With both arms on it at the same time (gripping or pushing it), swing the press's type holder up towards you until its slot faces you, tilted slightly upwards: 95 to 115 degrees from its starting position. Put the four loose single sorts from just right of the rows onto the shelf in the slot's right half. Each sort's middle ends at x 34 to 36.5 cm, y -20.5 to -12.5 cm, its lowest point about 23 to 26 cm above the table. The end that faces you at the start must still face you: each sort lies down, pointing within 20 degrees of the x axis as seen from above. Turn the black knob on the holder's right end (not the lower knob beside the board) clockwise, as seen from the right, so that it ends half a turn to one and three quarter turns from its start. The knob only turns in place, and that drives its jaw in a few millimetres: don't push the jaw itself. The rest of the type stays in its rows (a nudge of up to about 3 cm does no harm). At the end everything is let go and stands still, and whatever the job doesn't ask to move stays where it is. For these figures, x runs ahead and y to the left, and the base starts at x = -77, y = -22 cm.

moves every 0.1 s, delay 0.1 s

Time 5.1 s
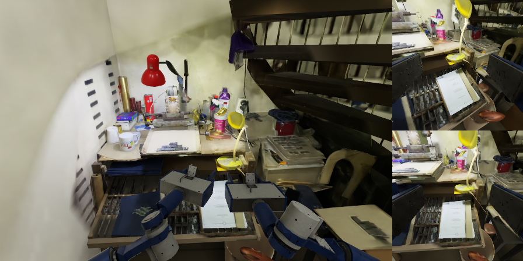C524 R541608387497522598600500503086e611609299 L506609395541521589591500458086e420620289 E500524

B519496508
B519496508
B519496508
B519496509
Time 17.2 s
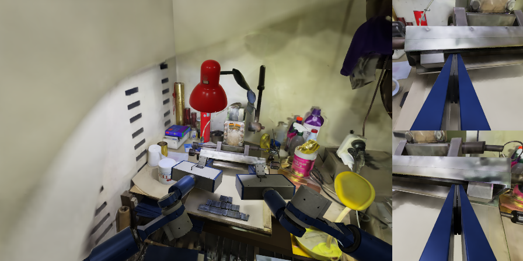C524 R554604397499524597600500501000e622600302 L519604408543523587590499456000e434609295 E500524

R500496501 L500496500e504501497
R500496501 L501495500
R501496501 L501495500
R501496501 L500496500
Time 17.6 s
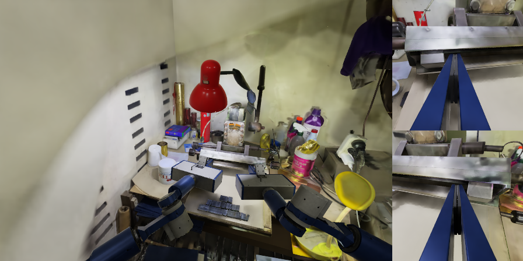C524 R554604397499524597600500501000e622600302 L519604408543523587590499456000e434609294 E500524

R500496501 L500496500
R500496501 L501495500
R500497501 L501495500
R500500499 L500498499
R500503498 L499502498
R499506496 L499506495
R498510494 L499509493
R498511494 L498512494
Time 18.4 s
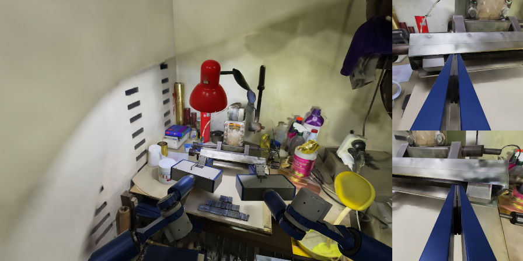C524 R555604397500521598600500500000e622601301 L519603407543520588590500456000e434611293 E500524

R499513495 L498514496
R499514496 L499514496
R499514496 L499513497
R500514499 L500514500
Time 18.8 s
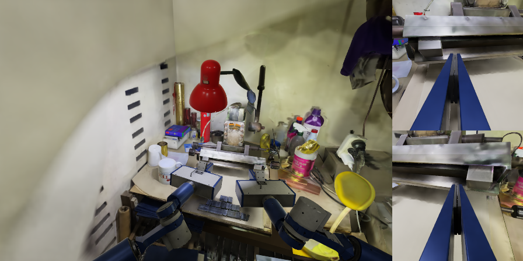C524 R554608395500520598600500500000e622604299 L518607405543520588590500456000e434614291 E500524

R501515501 L500515501e505504493
R501511501 L500512501e505503494
R502508506 L502508505
R503507511 L504507511
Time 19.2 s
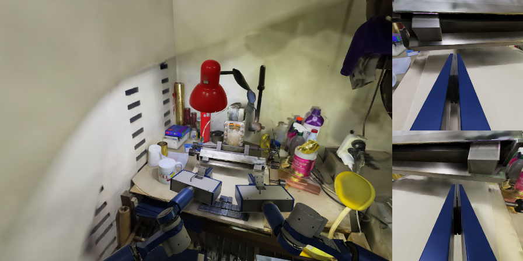C524 R554612395500521598600500500000e622606298 L518612405543520588590500456000e434615289 E500524

R502505507 L503504508
R503502507 L503500508
R504500511 L503500511
R504500510 L503499510
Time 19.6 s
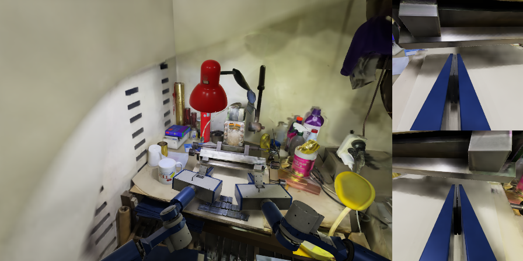C524 R555614399499521598600500501000e622605298 L519614409543521588590500456000e437613290 E500524

R503498507 L503497507
R502496506 L502495506
R500493501 L500492501
R499492496 L499491496
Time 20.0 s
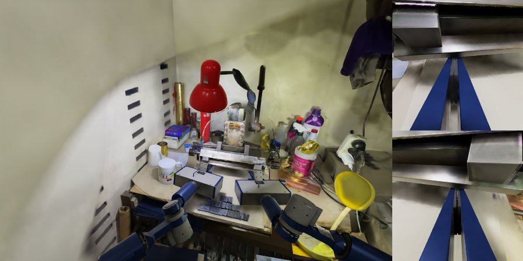C524 R555613402499521598600501501000e622604300 L520613413543521588590500456000e438610292 E500524

R498490493 L498490493
R497489491 L497489491
R497488491 L497488491
R498487491 L497487491
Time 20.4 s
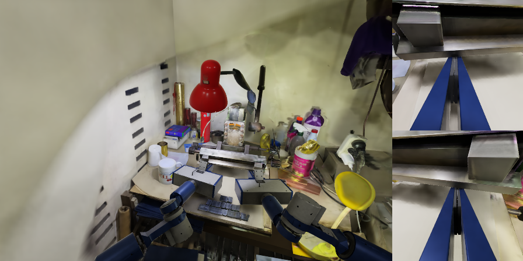C524 R555610399499522598600500501000e622603300 L519610410543522588590500456000e436611292 E500524

R498487492 L497487492
R497486493 L498487493
R498486494 L498486494
R499485494 L498485494
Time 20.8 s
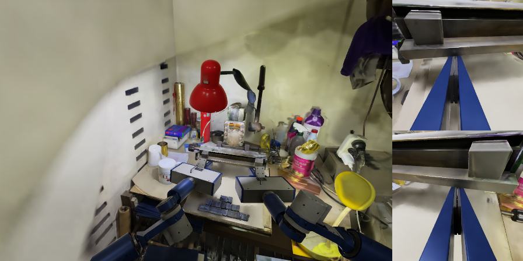C524 R554604396499522598600500501000e622601302 L518605406543522588590499456000e434612292 E500524

R499485495 L499485495
R499485496 L499484496
R499485497 L499484497
R499484498 L500484498
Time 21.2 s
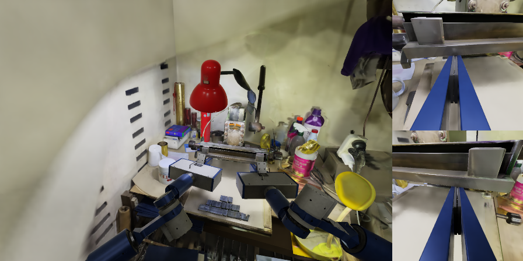C524 R554598394500522598600500500000e622599303 L517599404543522588590499456000e434611294 E500524

R500485499 L500484499e506496501
R500486500 L500484500e507496500
R500489500 L501488500
R500493500 L501492500
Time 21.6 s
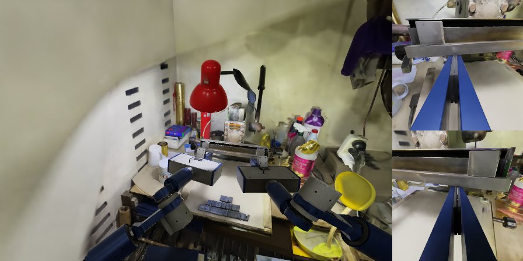C524 R554593394500522597600500500000e621596305 L517594404543522588590500456000e435609294 E500524

R500496500 L501495500
R500498500 L500497500
L501498499
L501498499
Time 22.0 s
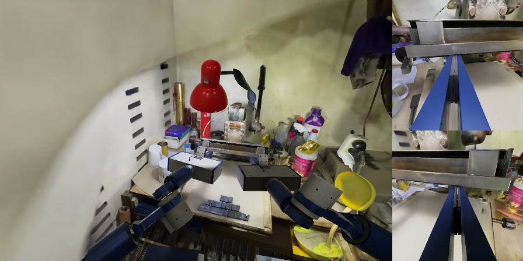C524 R554592394500522597600500500000e621596305 L517592404543522588590499456000e436609295 E500524

L500497500
L500498500
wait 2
R500501500 L500500500
R500503500 L500502500
R499507497 L500505498
R497509493 L499508496
R495511485499502500500 L497510492
R493512478 L495511488
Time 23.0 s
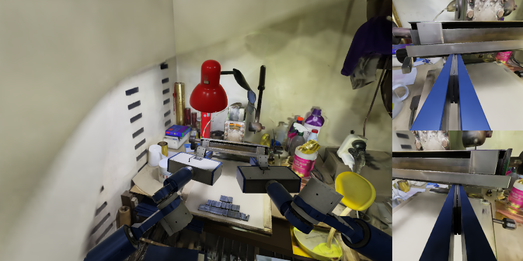C524 R553592392501520598600500500000e620597305 L517592403543520588590500456000e435610293 E500524

R489511467497503501540 L490509485499501500500
R489511459496506501540 L486508484498502500500
R486512454495508501540 L481507486498505500540e479514493
R485512451494509501524 L478506488499507500540e472512496
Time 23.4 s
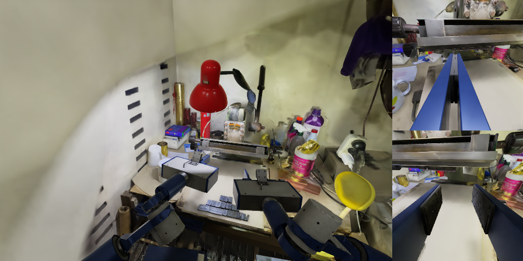C524 R550596377508524597600500492046e610602304 L513593396546520586588500453009e429615291 E500524

R485515452493510501512 L476504490499507500522
R485518456493510501500 L475504491499508501500
R487518464494509502500 L477504492499507501500
R489518471495508502500 L479503494499506500500
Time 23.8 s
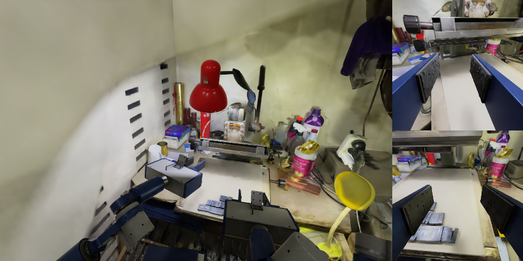C524 R545602358521533592598500478063e591607303 L504593392556520581582500443040e415618291 E500524

R492514481496506501500 L485503496499505500500
R494510488497504500500 L490504498499503501500
R498506495 L495504499
R500503498 L498504500
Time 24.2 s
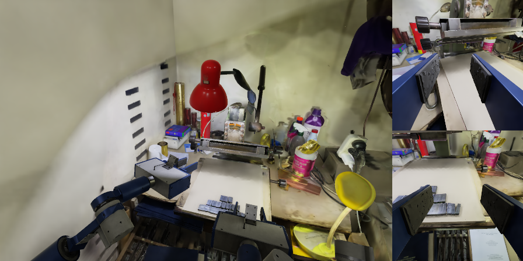C524 R542607351527537589596500471063e582608301 L498593390560520577579500438040e405617291 E500524

L500504500e504502498
L500503500
L500503500
L499504500
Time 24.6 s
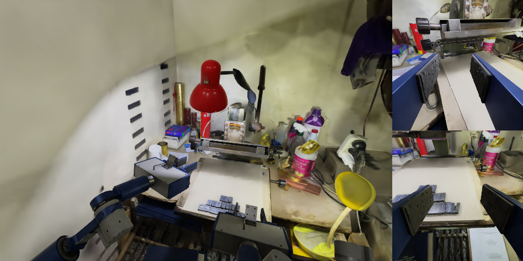C524 R542607351528537589596500470063e581609300 L498592390561520577579501438040e405617291 E500524

L499503500
hold
hold
hold
